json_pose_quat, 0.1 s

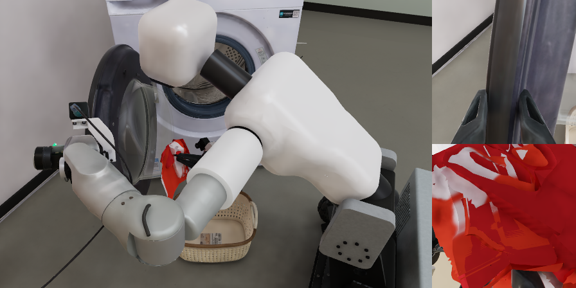R 227 31 431, 79 42 44, 46 7 -89, 10. L 305 226 613, 62 -71 -32, -77 -63 -9, 18. Camera -149 579 1028, 32 -69 -65, -91 -42 0
{"right": {"position": [0.227, 0.031, 0.431], "rotation": [0.691, -0.473, 0.236, -0.492], "gripper": 0.010}, "left": {"position": [0.305, 0.226, 0.613], "rotation": [0.217, 0.723, -0.371, 0.542], "gripper": 0.018}}

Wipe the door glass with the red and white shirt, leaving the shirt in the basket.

{"right": {"position": [0.220, 0.051, 0.435], "rotation": [0.697, -0.464, 0.247, -0.487], "gripper": 0.000}, "left": {"gripper": 0.013}}
